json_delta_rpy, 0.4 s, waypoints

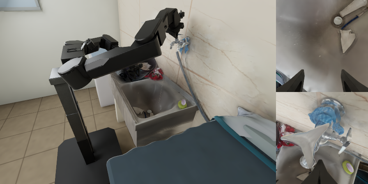R 632 -92 658, 56 25 -79, 38 -92 -2, 0. L 437 123 299, 30 -30 -90, -80 -60 -7, 54. Camera 56 -855 855, 31 77 -56, 93 -37 0

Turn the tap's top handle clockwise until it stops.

{"right": {"position": {"x": -7.5, "y": 27.9, "z": 0.9}, "rotation": {"roll": -1.0, "pitch": -0.4, "yaw": -5.9}}, "left": {"position": {"x": -0.1, "y": 0.0, "z": -0.2}, "rotation": {"roll": 0.0, "pitch": 0.1, "yaw": 0.2}, "grip": 0.55}}
